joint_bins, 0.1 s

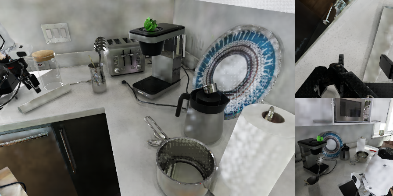R joints 14 -20 30 -142 3 137 32, 363 328 131, 23 5 -97, -16 99 1, 63. Camera 135 -562 539, 64 56 -53, 65 -76 -2

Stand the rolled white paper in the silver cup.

125 133 138 130 119 132 145 183
